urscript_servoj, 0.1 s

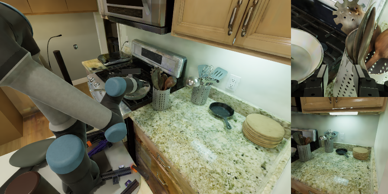R joints -195 -97 151 -199 -51 -36, 458 174 258, 78 44 -44, 56 -80 20, 31. Camera 72 -381 664, 47 65 -59, 81 -59 0
servoj([-3.4098, -1.6855, 2.6286, -3.4772, -0.8887, -0.6359])
rq_move(162)

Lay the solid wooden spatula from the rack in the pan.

servoj([-3.4379, -1.6002, 2.6184, -3.7440, -0.9061, -0.3300])
